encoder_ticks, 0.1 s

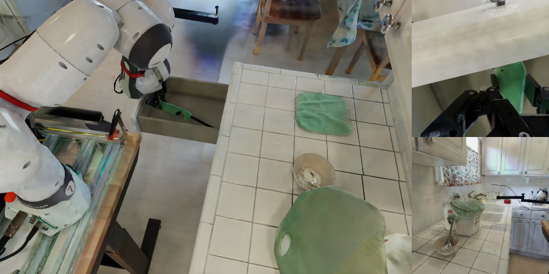R joints 50 65 26 -104 -82 151 153, 106 550 -129, 14 6 -99, 25 96 9, 37. Camera 427 -226 831, -9 55 -83, 99 16 0
2612,2786,2343,861,1116,3771,3792,37

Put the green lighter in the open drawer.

2635,2818,2323,903,1097,3779,3807,0
